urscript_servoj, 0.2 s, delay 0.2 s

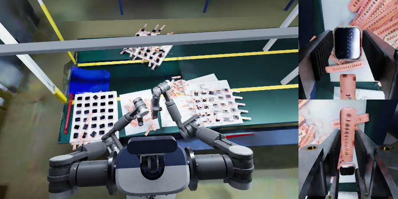R joints -53 109 65 -89 7 130 116, 404 -38 149, -4 5 -100, -99 -15 3, 17. L joints -114 -113 146 -96 -10 128 -164, 387 62 99, 0 1 -100, 99 16 0, 36. Camera -88 11 1314, 48 -2 -88, -5 -100 0
servoj([-0.9188, 1.8955, 1.1336, -1.5577, 0.1172, 2.2724, 2.0327]) # right
rq_move(198) # right
servoj([-1.9871, -1.9731, 2.5511, -1.6818, -0.1704, 2.2397, -2.8632]) # left
rq_move(134) # left

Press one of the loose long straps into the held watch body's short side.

servoj([-0.9291, 1.8861, 1.1257, -1.5734, 0.1319, 2.2593, 2.0387]) # right
rq_move(255) # right
rq_move(255) # left
